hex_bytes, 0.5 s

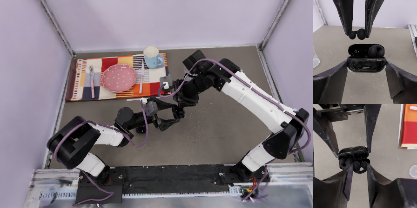R 61 707 410, -61 79 2, -7 -8 99, 26. L 38 761 394, 96 -14 23, 24 6 -97, 67. Camera 951, -4 87 50, 100 5 0

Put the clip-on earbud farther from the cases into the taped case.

7877EA8AA80A7FF804C237FB8008088047FB7F6B30
